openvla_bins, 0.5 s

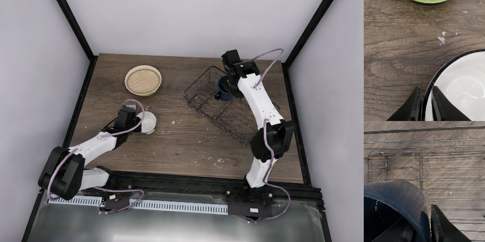R 236 -131 940, 24 11 96, 74 62 -26, 13. L -227 -4 1048, 8 -28 96, 100 3 -7, 10. Camera 990, -1 -46 -89

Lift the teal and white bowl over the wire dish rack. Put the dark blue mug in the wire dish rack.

174 137 139 128 138 147 0 128 128 128 128 128 128 0
